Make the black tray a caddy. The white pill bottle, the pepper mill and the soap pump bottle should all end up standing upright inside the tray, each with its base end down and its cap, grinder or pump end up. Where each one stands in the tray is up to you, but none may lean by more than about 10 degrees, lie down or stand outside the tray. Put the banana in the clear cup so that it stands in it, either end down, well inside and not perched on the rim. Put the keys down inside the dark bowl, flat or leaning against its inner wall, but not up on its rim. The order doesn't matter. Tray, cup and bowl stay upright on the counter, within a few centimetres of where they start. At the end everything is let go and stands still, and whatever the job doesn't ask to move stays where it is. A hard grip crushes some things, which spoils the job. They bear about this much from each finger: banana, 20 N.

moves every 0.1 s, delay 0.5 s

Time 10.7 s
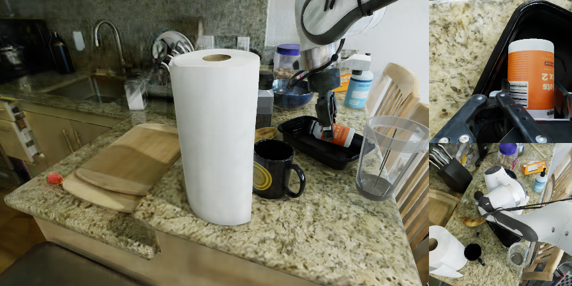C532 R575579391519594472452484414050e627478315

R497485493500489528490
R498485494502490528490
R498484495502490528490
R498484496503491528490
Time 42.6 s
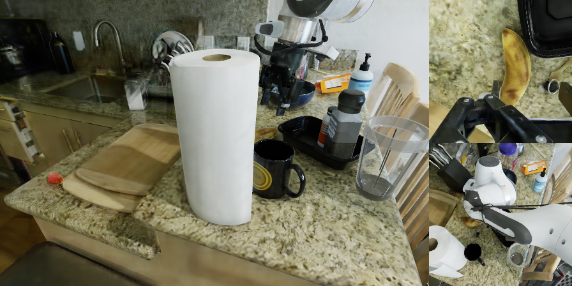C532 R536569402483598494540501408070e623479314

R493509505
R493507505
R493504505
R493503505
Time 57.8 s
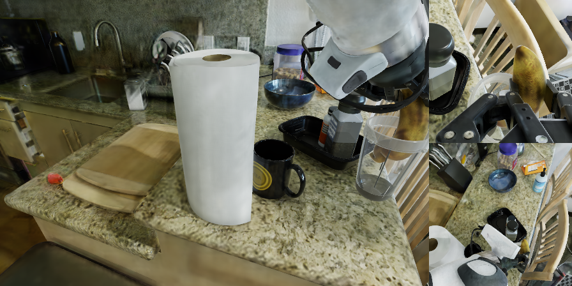C532 R585541347570562535565465432033e643466284

R495518499497502504500
R496518499497502503500
R496516498497502503500
R496513498497503503500
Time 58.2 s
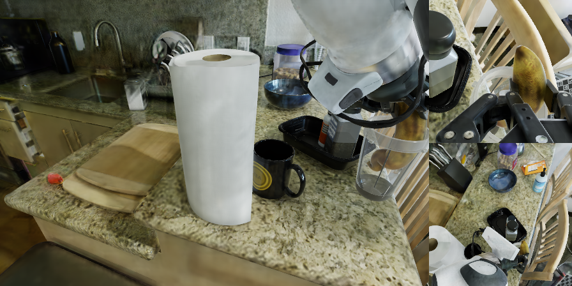C532 R585546347570562535564465432033e643466285

R495510498497503503500
R495509498497503503500
R495508499497502503500
R495508499498502503500
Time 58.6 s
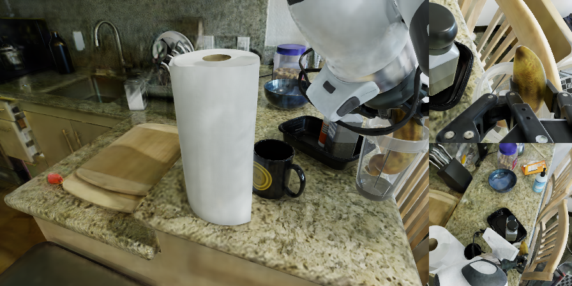C532 R585549347570562535565465432033e642466285

R496507499498502503500
R497504499
R498502499
hold
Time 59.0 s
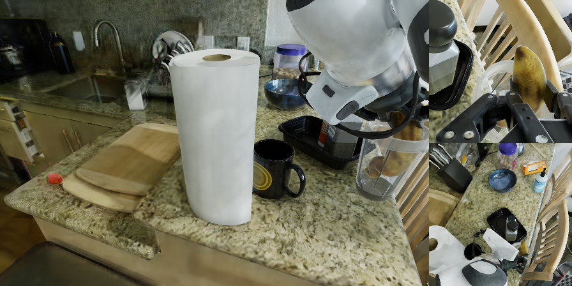C532 R585550347570563534565465432033e642466285

hold
hold
hold
hold
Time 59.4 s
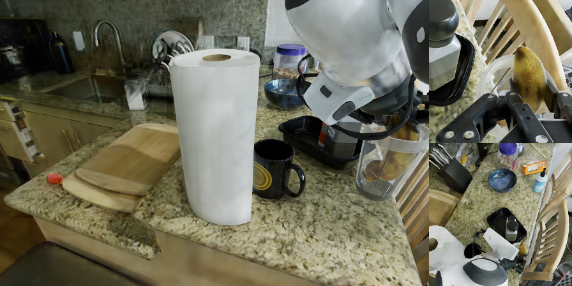C532 R584551347569565532564465432033e641466285

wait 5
R500500500500500499512
R500500500500500499512
R500500500500500499510
hold
hold
hold
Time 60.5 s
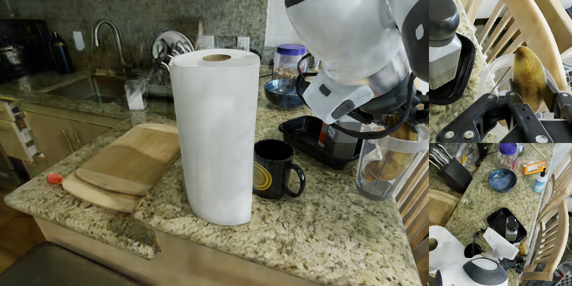C532 R584551347569565532564466432035e641466285

hold
hold
hold
hold
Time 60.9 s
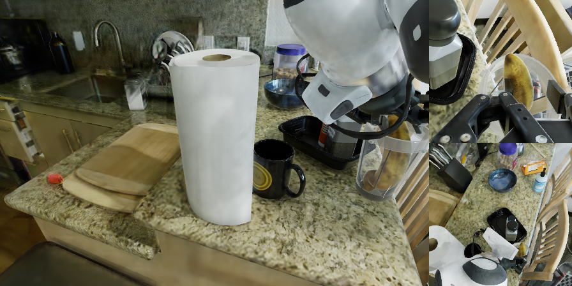C532 R584551347569565532564466432045e641466285

hold
hold
hold
R496489498
R491478496500500501500
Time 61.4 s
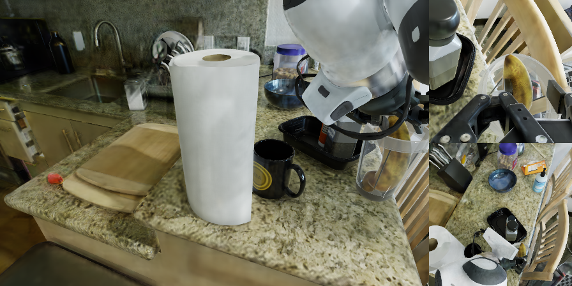C532 R584552347569565532564465432045e641467285

R486469495502503507500
R482465495504506512500
R480470497505511518500
R480475499505513521500
R478485505505515523500
R476495513505516524500
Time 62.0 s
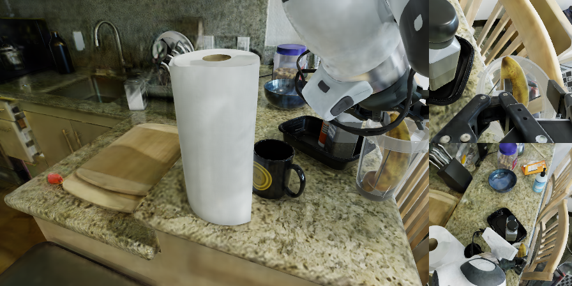C532 R582547346569565532564467431045e641466285

R473507520505517525500
R471515525504518525500
R470520527503518524500
R468522528503518523500
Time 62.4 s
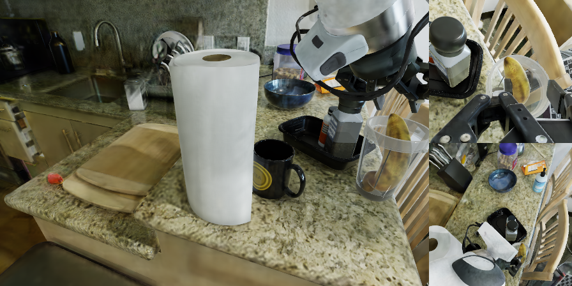C532 R575539346561574529561481423045e642466285

R466524528502518522500
R465525528502518522500
R465524529501519521500
R466523530500519521500
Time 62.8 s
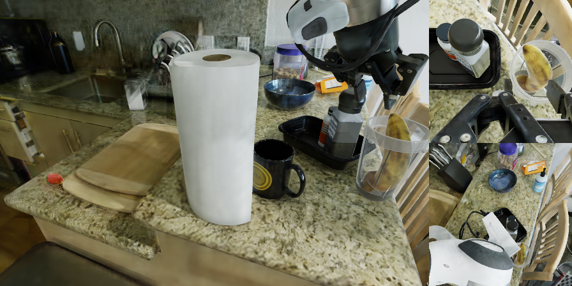C532 R567541351546585524549498413045e643466286

R466523530499520521500
R465522531499520521500
R465522531498520520500
R465521531498520520500
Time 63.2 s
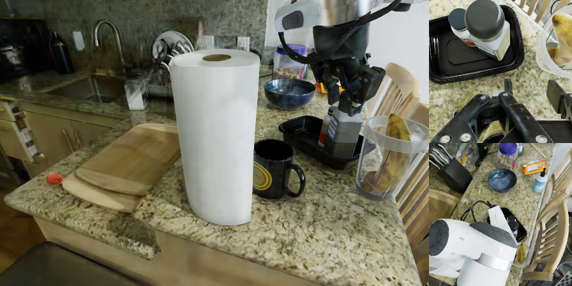C532 R558547359531593519532508406045e641467289

R466522531497520519500
R466522531496520519500
R468525530496519517500
R471527529496517515500
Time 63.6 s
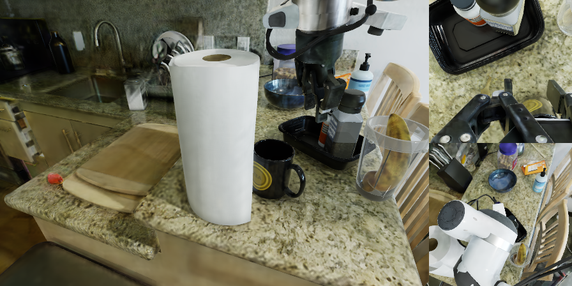C532 R549554367515598513512511401045e637468292

R479521523498512511500
R484521519498509508500
R487520515499507507500
R489519513499507506500
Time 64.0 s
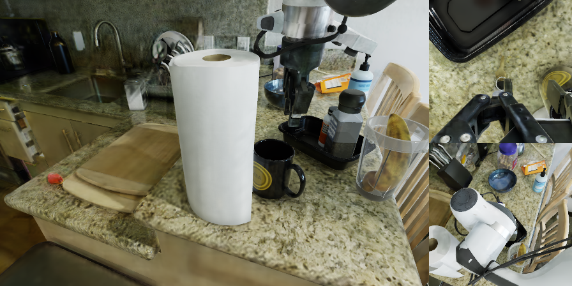C532 R539561374499600507491506401045e633470296

R491517512500506506500
R494515511500504505500
R496512510501503504500
R498511508501503503500
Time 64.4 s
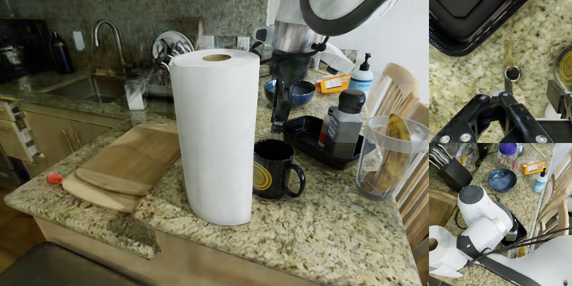C532 R534568378492600503481502402045e628472300

R498510507501502503500
R499510507501502503500
R499510507501502503500
R500509506501502503500
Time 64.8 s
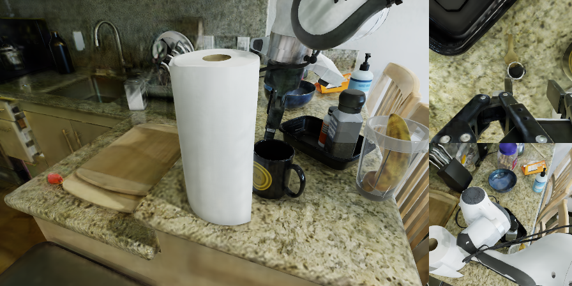C532 R531573379489599502477500403045e625474302

R501506506501502503500
R501504505501501503500
R502502505501501503500
R502501505501501503500
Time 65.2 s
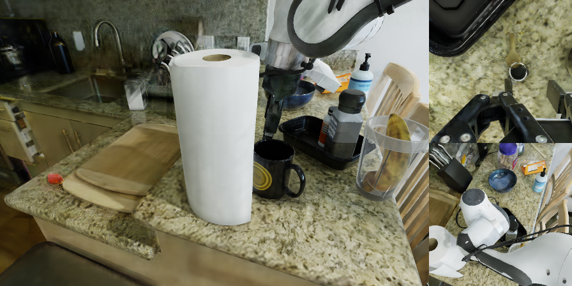C532 R531576380489599502476500403045e624474303

R502501505501501503500
R502501505502501503500
R502501503
R502501501
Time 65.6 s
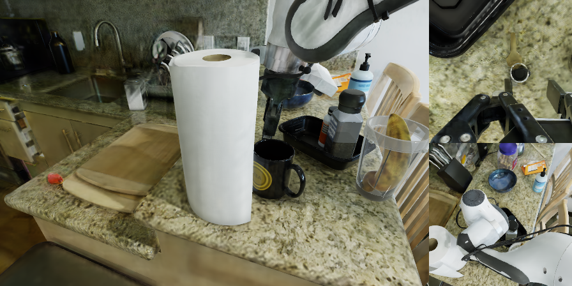C532 R530577380489599502476499403045e623475303

R502499498
R502498498
R502497497
R502497498
R501497498
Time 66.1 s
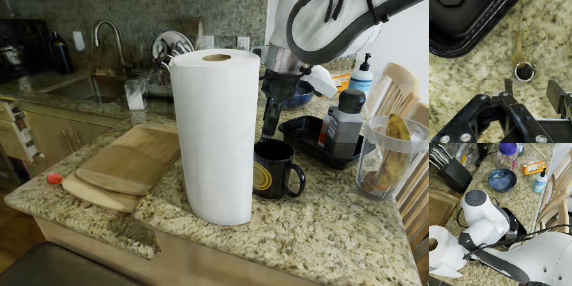C532 R530578382487599504475500403045e624475303

R501498499
hold
hold
hold
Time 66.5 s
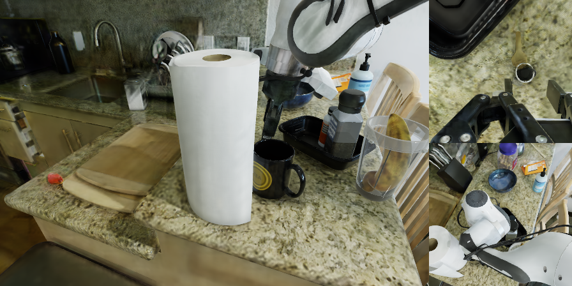C532 R530578382486599504475500403045e624475303

hold
R499509501499501499507
R498518501499502499507
R497518501500502500505
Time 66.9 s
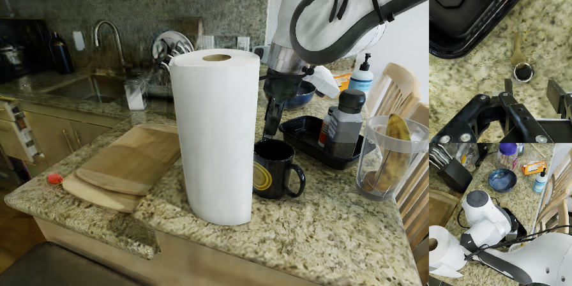C532 R531577381486599504475500403045e624474303

R495521503
R494522504500503500500
R494521504500503499500
R494519505500503499500
R494517505500503500500
R493515505500503500500
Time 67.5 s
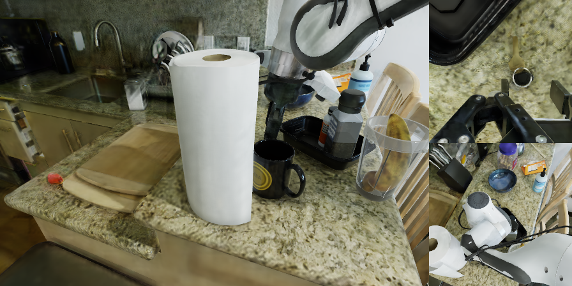C532 R531581381486599503474500403052e624475303

R494514504500504500500
R494514504500504500500
R494514504501504500500
R494512504501503499500
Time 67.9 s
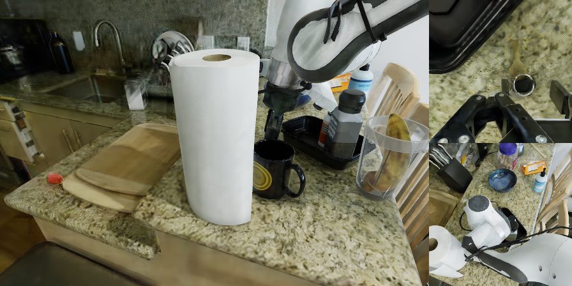C532 R531585381487599503474499404052e622475304

R495509503
R495507504
R495505504
R495505504
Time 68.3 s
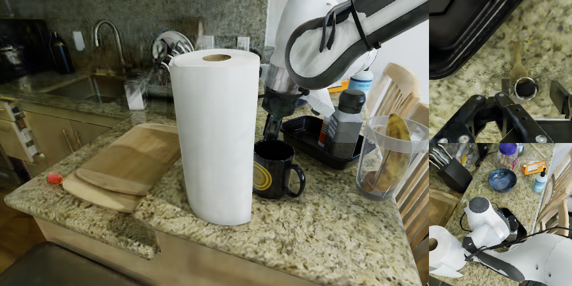C532 R531588381486599503472499404052e621476305

R495505504
R495505504
R496503503
R496502503
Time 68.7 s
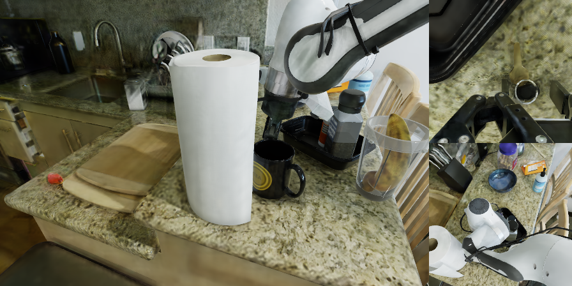C532 R531589381486599503472499404052e621477305

R497500503
R499499502
hold
R502499501
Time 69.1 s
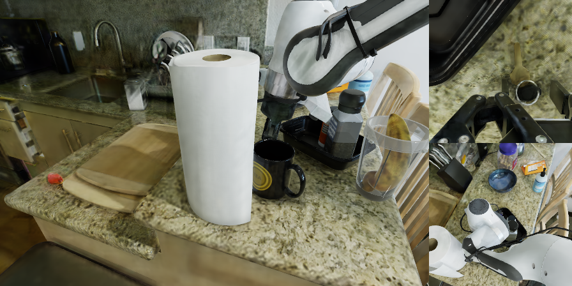C532 R530590381487599503470499405052e620477305

R502499501
R502499500
R502499500
R502499500
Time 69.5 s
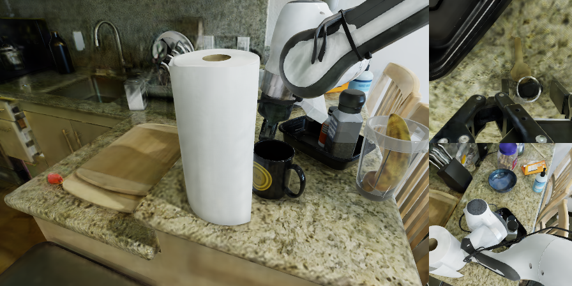C532 R529590382487599504470500405052e619478306

R502499500
hold
hold
hold
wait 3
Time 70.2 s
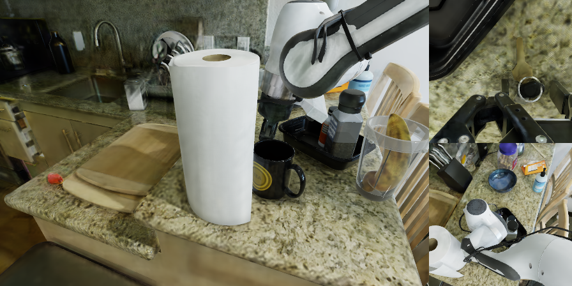C532 R529590382487599505470500405052e619478306

hold
R501499499499500500460
R501499499499500500460
R501500499499500500460
R501501499500500500460
R502502499500500500469
R502502499500500500470
R502502499500500500470
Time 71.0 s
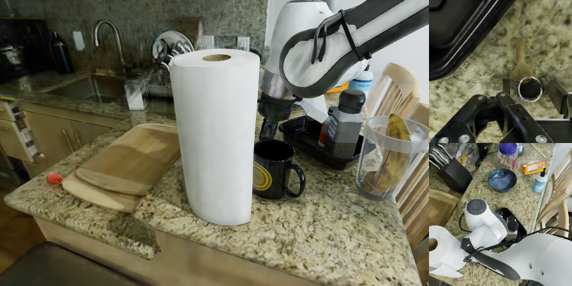C532 R529590382487599504470500405040e619478306

R502502499500500500470
R502502499
R501502499
R501502499
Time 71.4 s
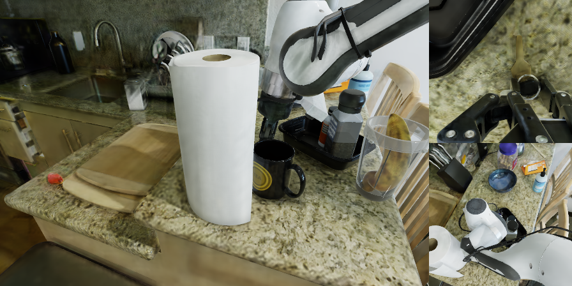C532 R529590382487599504470500405030e619477305

R501502499
R501502499
R501502499
R501502499
R501502499
R501502499
R501502499
R501502499
R501502499
R501491499
R501479499
R502466501501502501490
R501453503502503501490
R502446508502504501490
R503444512503505501490
R504448521503505501490
R506454527503505500490
R507462534503505500490
R508469539503505500490
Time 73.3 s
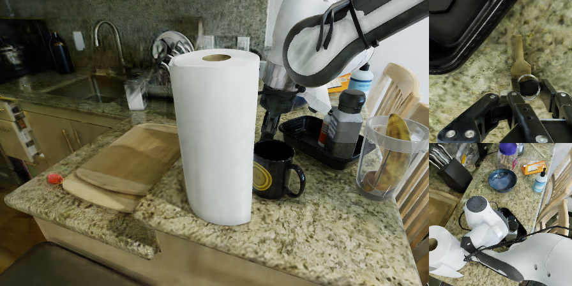C532 R530582382487599505468501405030e622476304

R509476543503505500471
R509481546503505500471
R508486548503504500471
R507490550503503500490
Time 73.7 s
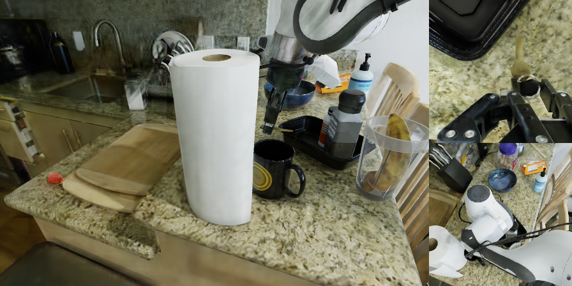C532 R533571388487599508464503407029e626474303

R506492551503502500490
R505492551503502500490
R505491551503502500490
R504491550
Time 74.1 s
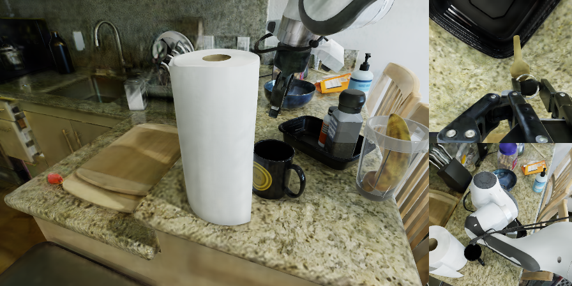C532 R539566399486598511458504409029e626474305

R504491550502501501490
R503491550502502502490
R503491550502502502490
R502491550501502502490
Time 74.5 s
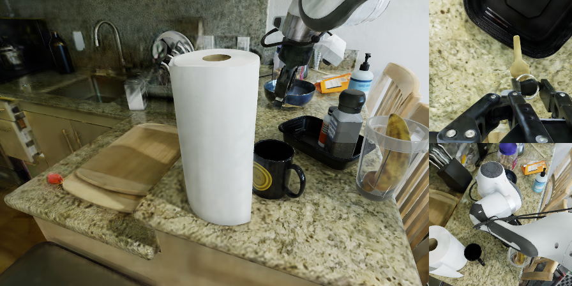C532 R544565412488598515454507412029e625476309

R502491550501501502490
R502491551501501503490
R502491551502501503490
R503492551502502503490
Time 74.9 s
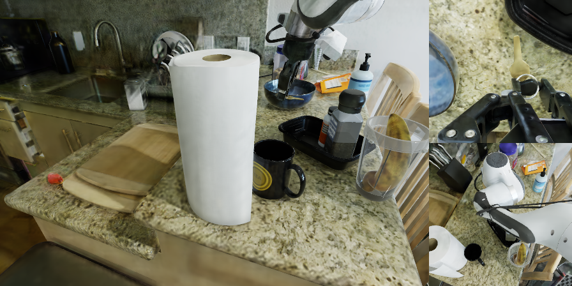C532 R549565424489598518451510414029e623479314

R503492551502502502490
R502492551502501502490
R502492552502501502490
R502492552502501503490
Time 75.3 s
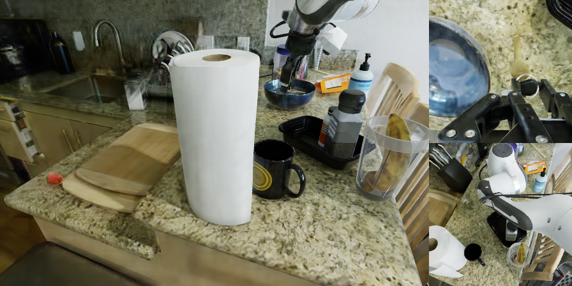C532 R554564437489597520448511415029e621484320

R503496552502501503490
R502500550502502503490
R498500539502501503490
R495506532502500503490
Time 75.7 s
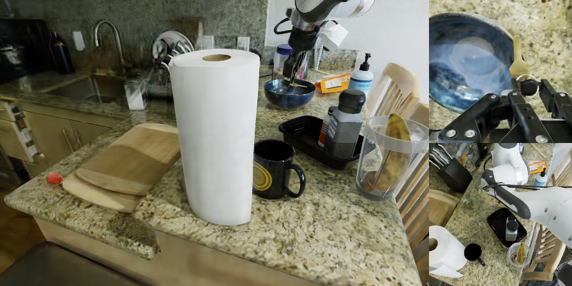C532 R559563449489597522444512418029e620489327

R493509525502500503490
R493510522502500503490
R493508520503500503490
R492506519503500504490
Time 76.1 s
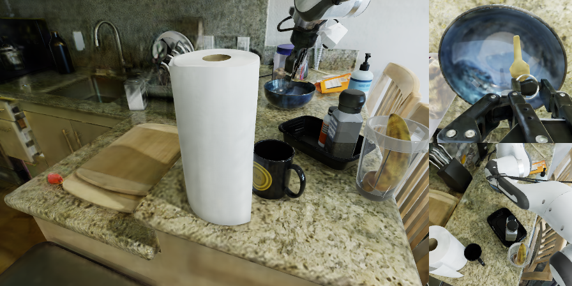C532 R563564461489596524441513420029e619496334

R491504516503500504490
R491503514503500504490
R491503514503500504490
R492503513503500504490
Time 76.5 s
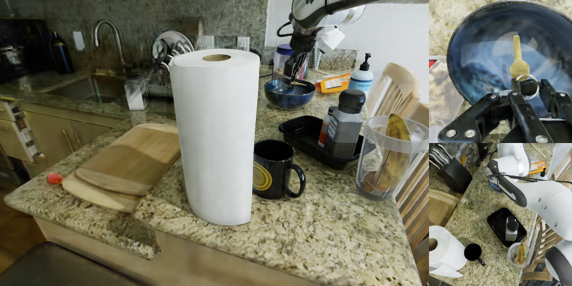C532 R564569465490597524440514421029e619500338

R492504512503501504490
R493502511503501504490
R493500509502501504490
R493497508502500503490
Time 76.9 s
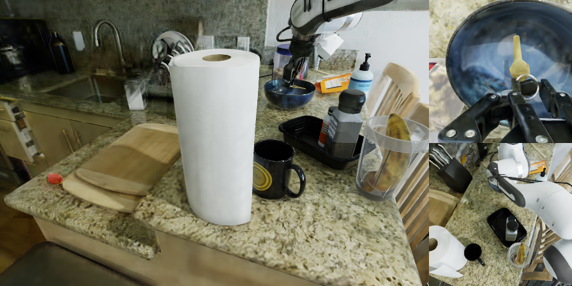C532 R564572466490596525439514422029e618502339

R493495508502500503490
R493495508502500503490
R493495508502500503490
R494495507502500503490
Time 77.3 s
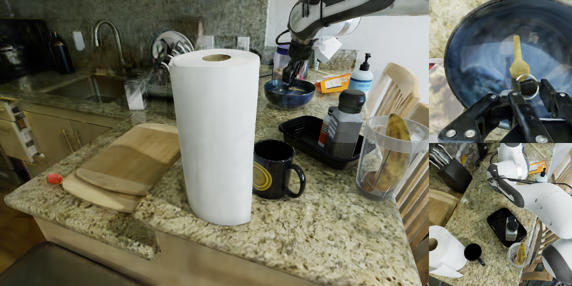C532 R564575467490596526439515422029e618503339

R495496506
R497498505
R498499503
R499501502
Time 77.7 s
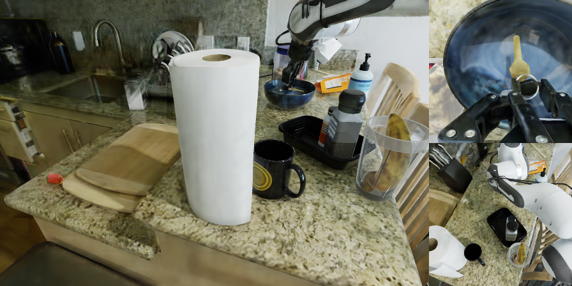C532 R563574468489596527439514422029e618503340

hold
hold
hold
hold
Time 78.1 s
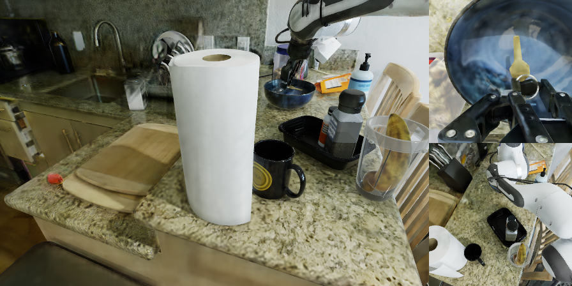C532 R562573469487595528438514423029e618503340

hold
R500507499
R500514498
R500520497
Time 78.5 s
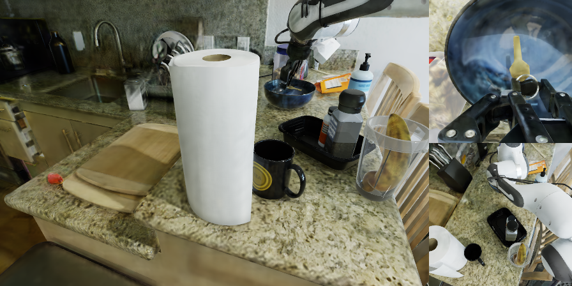C532 R562574469487595528438515423029e618504340

R500522496
R501520495
R501516494
R502510494
R502509494
